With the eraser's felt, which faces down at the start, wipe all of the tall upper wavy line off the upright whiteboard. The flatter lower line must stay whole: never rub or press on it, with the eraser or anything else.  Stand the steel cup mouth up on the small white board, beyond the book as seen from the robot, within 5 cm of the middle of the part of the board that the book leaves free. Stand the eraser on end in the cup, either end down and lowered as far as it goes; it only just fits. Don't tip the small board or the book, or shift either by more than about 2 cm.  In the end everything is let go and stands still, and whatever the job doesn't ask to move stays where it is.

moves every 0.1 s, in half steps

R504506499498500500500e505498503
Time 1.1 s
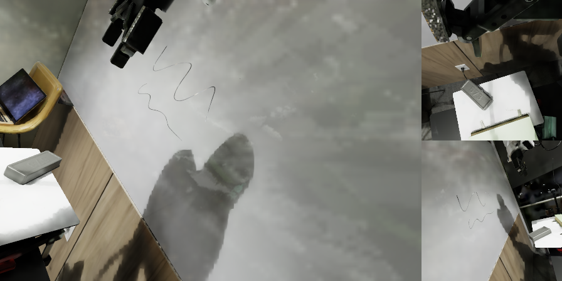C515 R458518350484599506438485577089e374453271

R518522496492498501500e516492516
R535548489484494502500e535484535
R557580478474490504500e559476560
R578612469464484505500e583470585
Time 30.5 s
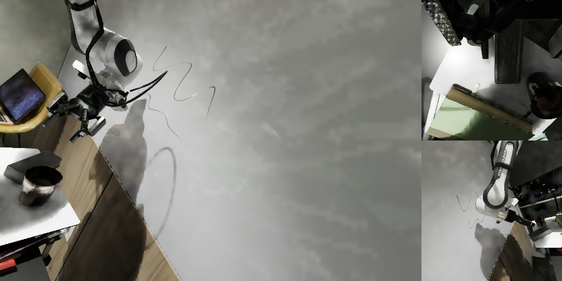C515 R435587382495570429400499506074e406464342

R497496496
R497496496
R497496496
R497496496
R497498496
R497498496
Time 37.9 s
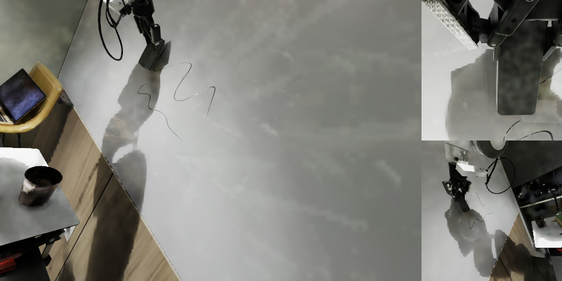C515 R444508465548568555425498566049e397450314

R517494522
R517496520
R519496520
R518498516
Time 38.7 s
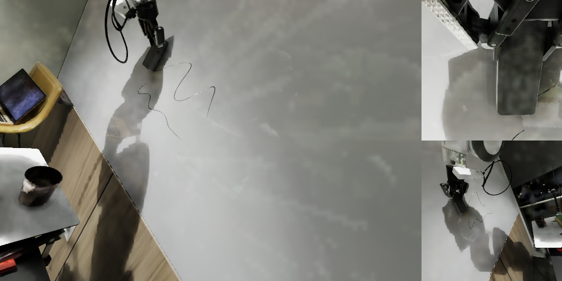C515 R447507469548568555426498567049e398451317

R511498507
R509498507
R509498507
R509498507
R509498507
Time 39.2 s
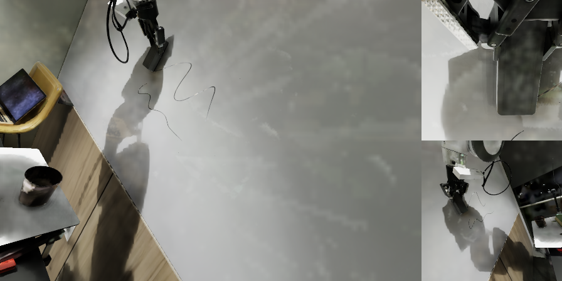C515 R447507469548568555425499566049e398451317

R509498507
R509498507
R509498507
R509498507
R509498507
R509498507
R518498499
R527496492
R545496478
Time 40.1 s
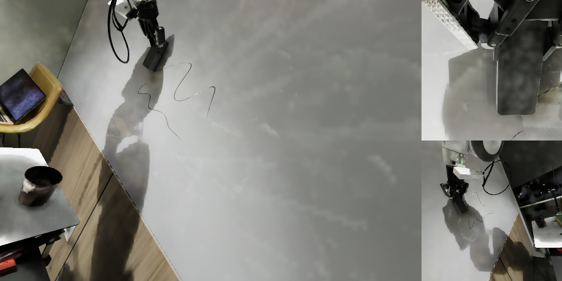C515 R447507469548568555425500566049e398451317

R565494463
R584492448502502500490
R600492434
R614492421500506498490
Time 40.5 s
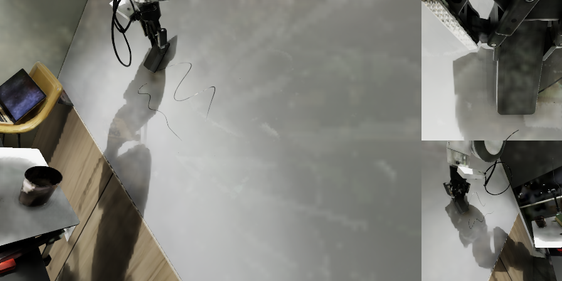C515 R448507467545568557423498563049e398450316

R624490416500508498490
R625492414499508496490
R625492414499508496490
R626496416501506496490
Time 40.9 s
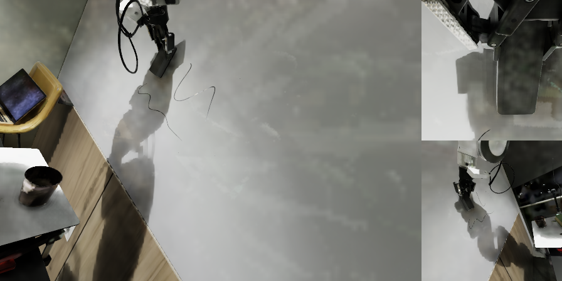C515 R458507458545569557423497564049e398449310

R624498416501506496490
R624504416501506496490
R622508418499508496490
R620516421499508496490
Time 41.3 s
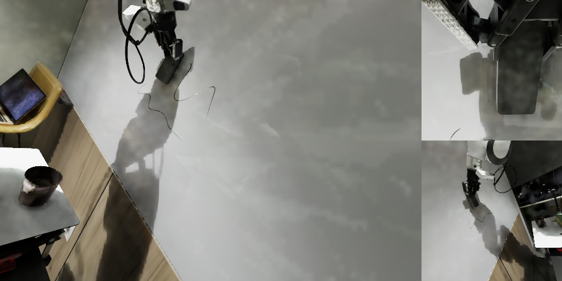C515 R468509450545569557423497564049e399449306

R617522423499508496490
R615528425499506496490
R613536426499506496490
R613536426499506496490
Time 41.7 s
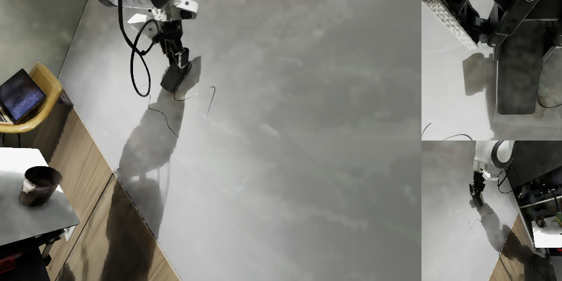C515 R476512443545569557423498563049e399448304

R613534426499506496490
R615528425499508496490
R615522425499508496490
R615512427502508498490
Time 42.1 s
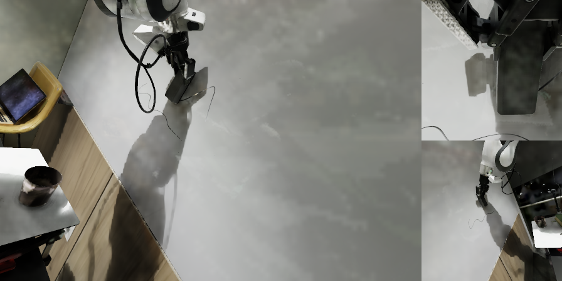C515 R484516436545569557423498564049e400448303

R613504428502506498490
R613496428501506496490
R611488430501506496490
R608480434503506495490
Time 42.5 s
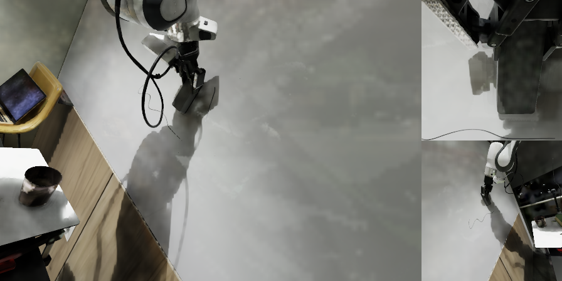C515 R495518426545570556423498564049e401448301

R604474437503506495490
R605470439503506494490
R605466439503506494490
R605464439503506494490
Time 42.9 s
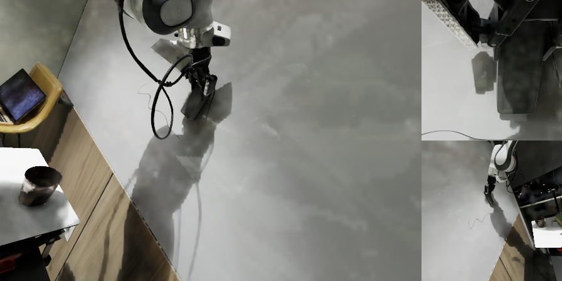C515 R505518418545570556424498564049e403448299

R603462441503504494490
R597462444503504494490
R594462449503504495490
R576460449503504495490
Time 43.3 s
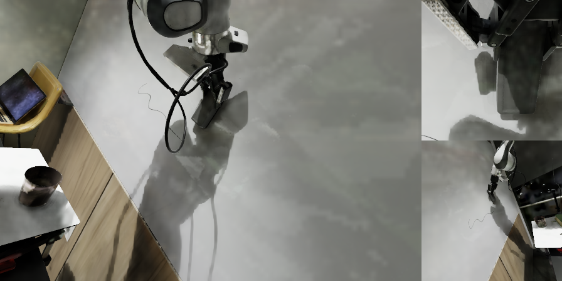C515 R515516409546569556424498565049e404448297

R559456447503504495490
R532454451
R506456457
R487462461
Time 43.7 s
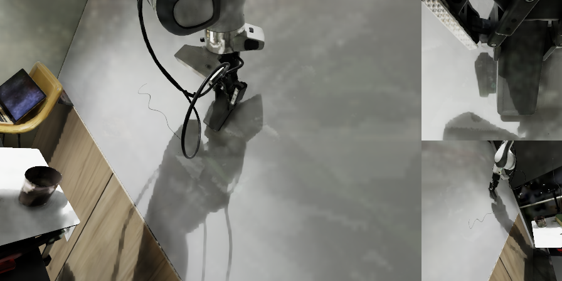C515 R522512402549568555425500566049e404448295

R469472468
R460484473501498506490
R455498480501498510490
R451508481502498512490
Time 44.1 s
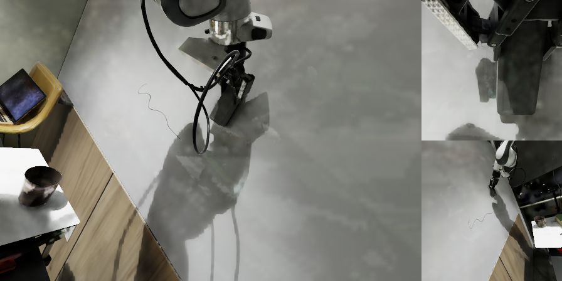C515 R523506399551565555425503566049e403448292

R451512479502500512490
R448512475500500512490
R448510473500500512490
R448510475500498512490
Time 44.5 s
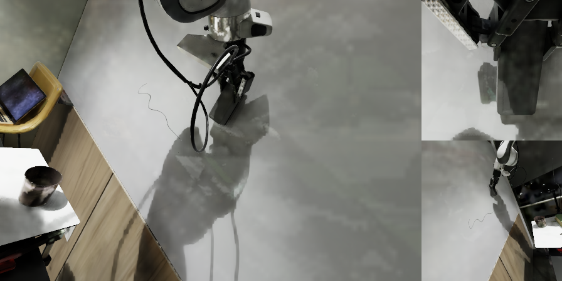C515 R522505398552566555425503566049e402448290

R451512479502498512490
R453514482502498512490
R456518486502498512490
R458518488499498510490
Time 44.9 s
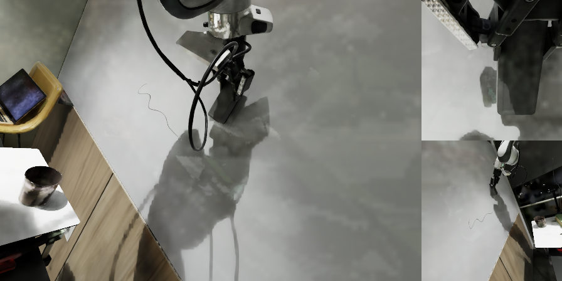C515 R521504397551565556425502566049e401448288

R460520489499498510490
R460518489499500510490
R464514489501500510490
R473506492501500506490
